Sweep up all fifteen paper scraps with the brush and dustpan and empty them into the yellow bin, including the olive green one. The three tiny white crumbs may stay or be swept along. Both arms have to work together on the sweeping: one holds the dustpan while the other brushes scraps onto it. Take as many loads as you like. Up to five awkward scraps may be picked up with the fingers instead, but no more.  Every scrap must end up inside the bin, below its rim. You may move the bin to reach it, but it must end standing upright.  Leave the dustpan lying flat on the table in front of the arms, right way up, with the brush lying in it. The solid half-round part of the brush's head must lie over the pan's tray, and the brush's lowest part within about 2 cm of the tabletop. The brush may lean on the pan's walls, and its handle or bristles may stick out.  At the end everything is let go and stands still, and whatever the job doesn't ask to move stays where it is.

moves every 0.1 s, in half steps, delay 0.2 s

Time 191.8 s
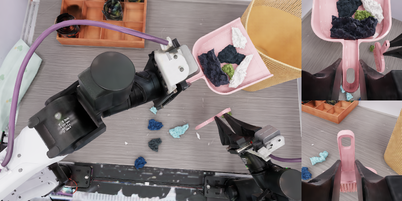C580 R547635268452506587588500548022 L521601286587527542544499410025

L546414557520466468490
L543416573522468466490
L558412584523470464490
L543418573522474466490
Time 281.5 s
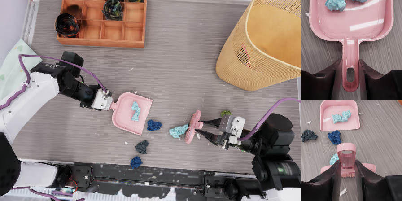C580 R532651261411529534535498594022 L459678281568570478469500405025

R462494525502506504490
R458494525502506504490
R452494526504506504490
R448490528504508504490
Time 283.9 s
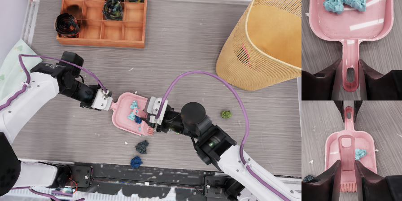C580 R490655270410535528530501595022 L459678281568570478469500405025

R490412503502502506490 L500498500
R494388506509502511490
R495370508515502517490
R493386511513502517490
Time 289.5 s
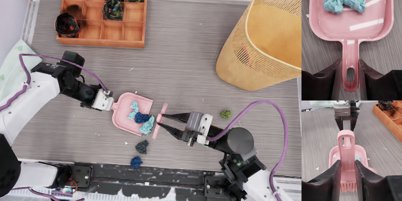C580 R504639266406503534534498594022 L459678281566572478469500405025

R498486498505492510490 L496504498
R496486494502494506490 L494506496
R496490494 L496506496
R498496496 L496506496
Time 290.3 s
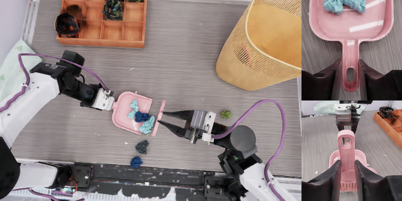C580 R504638266405497530530497595022 L459677282566572480470501405025

L496506496
L498504496
L498504498
L498504498
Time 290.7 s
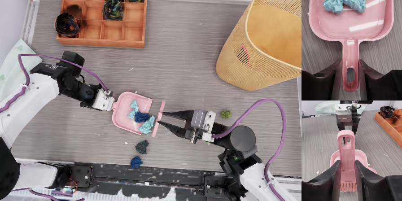C580 R504638266405497530530497595022 L459678281566573480470501405025

hold
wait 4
R502530502
R506560502500500498490 L500502500500502504490
R508562501
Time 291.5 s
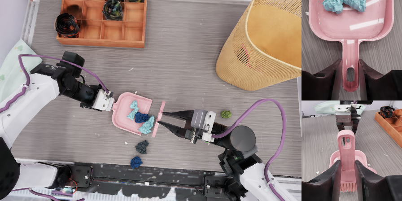C580 R504638266405497530530497595022 L459678281566573479470500405025

R508554497
R504524498510500503490
R502516498510500503490 L500500502
R504526496504502500490
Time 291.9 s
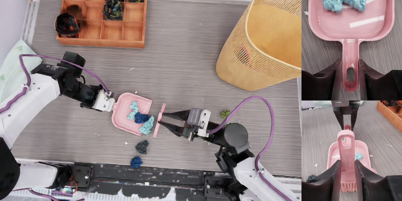C580 R505647267405499530530500595022 L459678281564574479469500405025

R496518500
R490510505502502500490
R482510507
R476506508500502498490
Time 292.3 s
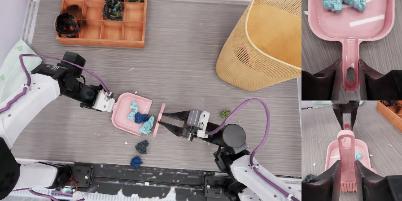C580 R505651267405500531531500595022 L459678281564574479469500405025

R473494510
R471488514
R469484518
R469482520
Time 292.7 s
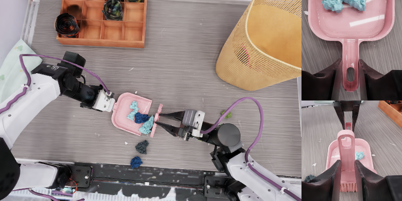C580 R502652267405500530530501595022 L459678281564574479469500405025

R467482520
R465482521502504500490
R463490519
R465496519
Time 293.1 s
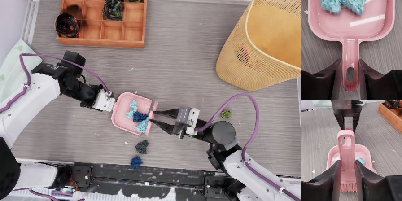C580 R497649268405499530530500595022 L459678281564574479469500405025

R467500518
R469498518
R467498518
R467500516
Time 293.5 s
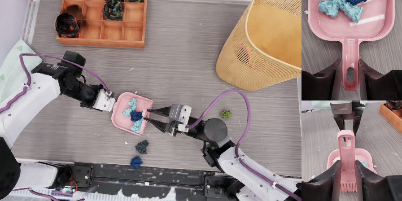C580 R493650270405501530530501595022 L459678281564574479469500405025

R471500514502502498490
R475496512500502496490
R484484505495500492490
R490472501491500489490
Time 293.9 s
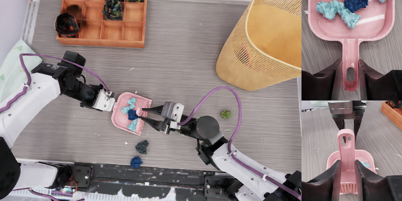C580 R489651271405502530530502595022 L459678281564574479469500405025

R498448498496500494490
R502426498504500500490
R504416500510500505490
R504416502513502507490
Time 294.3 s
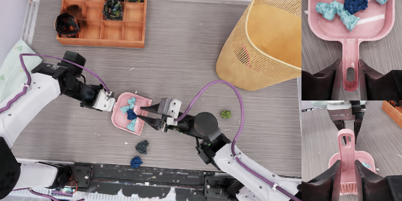C580 R489646271405504530530504595022 L459678281564574479469500405025

R525440486508504501490
R542458473504506498490
R540478473502506496490
R544500471499506492490 L502498498
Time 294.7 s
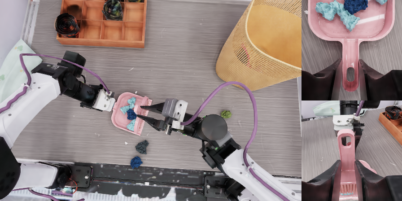C580 R490635269405500530530500595022 L459678281564574479469500405025

R540528473493506486490
R542538473491506485490
R535530479493506488490
R529524482495506490490
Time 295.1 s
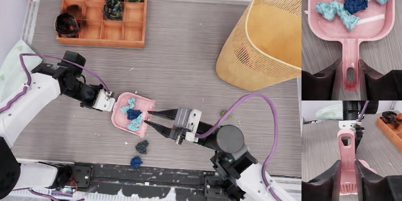C580 R496632265405500532532499595022 L459678281564574479469500405025

R525528484495506490490
R525528486495506490490
R525524488497506490490
R523520490497506492490
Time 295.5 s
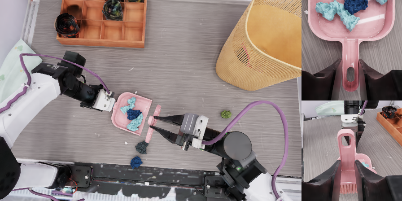C580 R500632261406502533533500594022 L459678281564574479469500405025

R523522490497506492490
R523524490497506490490
R518524495497504492490
R512524499497504492490
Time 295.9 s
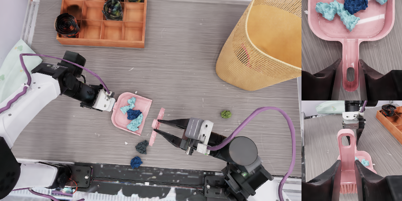C580 R502631260406503534534500594022 L459678281564574479469500405025

R508526501497504492490
R506526502497504492490
R506524502498504494490
R506520502498504494490
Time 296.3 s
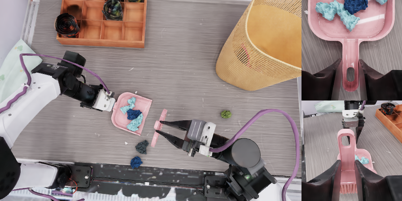C580 R503632259406504534534500594022 L459678281564574479469500405025

R506518502
R504510500
hold
hold
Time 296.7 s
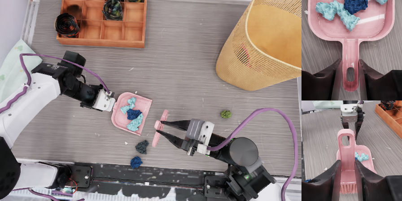C580 R504635260407507536536500593022 L459678281564574479469500405025

hold
hold
hold
hold
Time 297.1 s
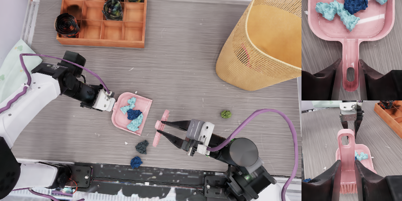C580 R504635259407507536536500593022 L459678281564574479469500405025

R504498476500498502490 L498474502495496486490
R509498451500496502490 L498450504492494471490
R510500439 L508422505492488469490
R508500437 L519404513496482474490
R506510447496496498490 L533394510499480480490
R506518468492500495490 L528414504499484486490
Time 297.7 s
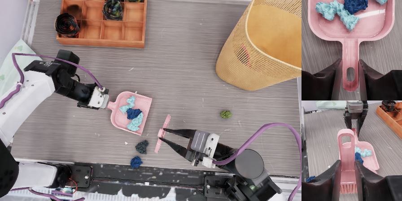C580 R506632252406503534534497594022 L459672281572566479474499403025

R506522468490500495490 L530414506497482488490
R505520464492500495490 L532418506495480488490
R507516453492498497490 L537408507493476488490
R506510466494498498490 L531422510497480490490
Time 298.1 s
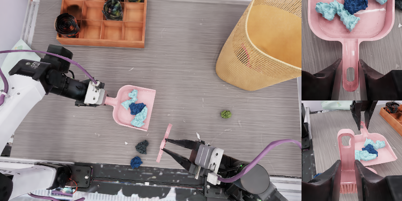C580 R507633246406504533533497594022 L463660281577562485481500402025

R503510484494500498490 L535416516501478490490
R500516500492502497490 L539418519501476488490
R498518500492502495490 L548408523503472486490
R496512498492500497490 L540420525507478487490
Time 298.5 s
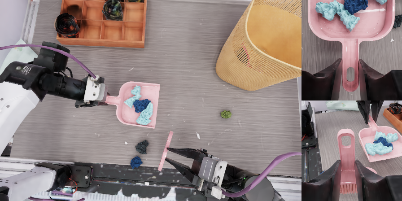C580 R508633242405503532532496595022 L467650280580559490491497400025

R496508498494500498490 L546416529509476485490
R496504498 L552414532511474483490
L561408534511470481490
L547422537513474485490
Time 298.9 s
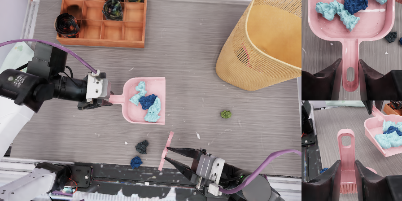C580 R508634242406505533533498594022 L473641279583555497500495400025

L547422541515470487490
L551424546515466487490
L564416548517462487490
L548424549519466487490
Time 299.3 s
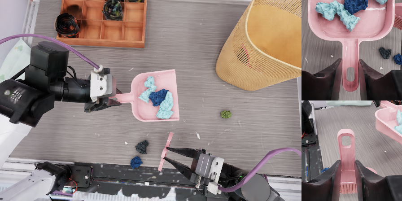C580 R508634242406506533533499595022 L480632278587549504508494400025

L548416553521462484490
L550408557523458482490
L562396556525456480490
L552402552525464482490
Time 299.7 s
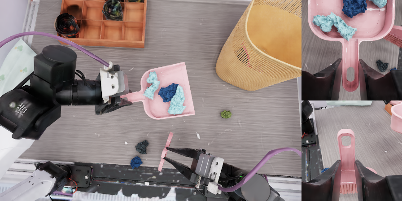C580 R508635242406506533533499595022 L488627278587547513518494402025

L550392559526460478490
L550388561526456476490
L560382560526452474490
L552396552524462476490
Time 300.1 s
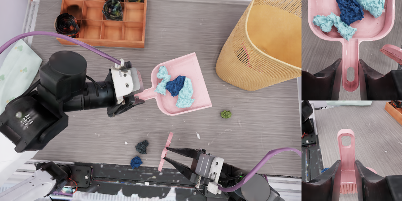C580 R508635242406506533533499595022 L496619279587543523527496404025

L552394560524458474490
L555398566522454474490
L565388566522452472490
L554396556522460472490
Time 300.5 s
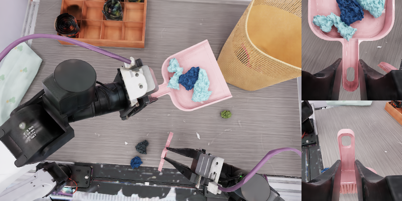C580 R508634242406506533533499595022 L503611279586539534537498407025

L553394564522458470490
L555394568524456468490
L571386571524456466490
L556398560522464468490
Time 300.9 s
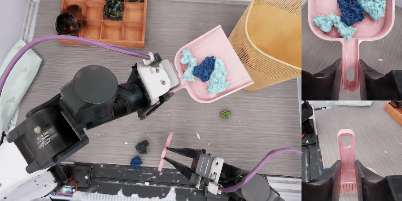C580 R507634242406505533533499595022 L512604281583534543546500411025

L555402566522464468490
L557404574522464466490
L574398579525466462490
L561410564522472466490
